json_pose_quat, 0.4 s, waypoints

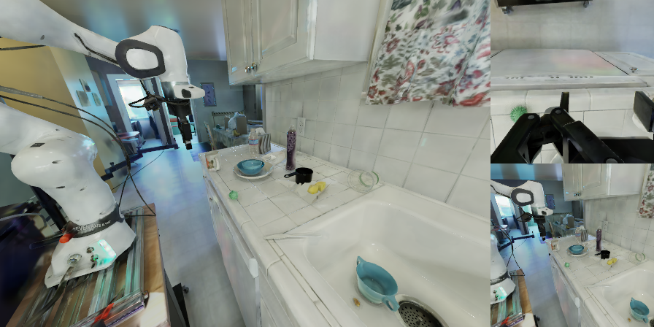R 322 21 437, 1 13 -99, 8 99 13, 66. Camera 214 -600 585, 46 80 -38, 85 -52 -7
{"arm": {"position": [0.322, 0.021, 0.437], "rotation": [0.003, 0.040, 0.997, 0.065], "gripper": 0.066}}

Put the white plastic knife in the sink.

{"arm": {"position": [0.394, -0.133, 0.388], "rotation": [0.005, 0.128, 0.991, 0.037], "gripper": 0.032}}
